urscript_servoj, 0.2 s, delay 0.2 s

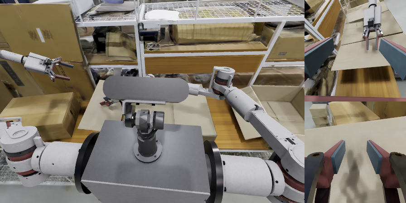R joints -10 105 2 -62 88 31 -9, 508 339 331, 12 84 -52, 99 -15 -1, 38. L joints 19 30 -68 -80 -123 100 64, 517 473 521, 23 -85 -48, -94 -7 -33, 73. Torso joints 631. Base. Head 0 47. Camera -130 -42 981, 71 10 -70, 11 -99 -3
servoj([-0.1701, 1.8284, 0.0265, -1.0847, 1.5383, 0.5401, -0.1606]) # right
rq_move(132) # right
servoj([0.3353, 0.5186, -1.1884, -1.3900, -2.1396, 1.7375, 1.1127]) # left
rq_move(17) # left
set_torso([0.631])
set_base([0.000, 0.000, 0.0000])
set_head([0.0000, 0.8186])

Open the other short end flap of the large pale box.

servoj([-0.1381, 1.8141, 0.0352, -1.1088, 1.5395, 0.5622, -0.1441]) # right
rq_move(114) # right
rq_move(20) # left
set_base([0.000, 0.000, 0.0006])
set_head([0.0002, 0.8167])
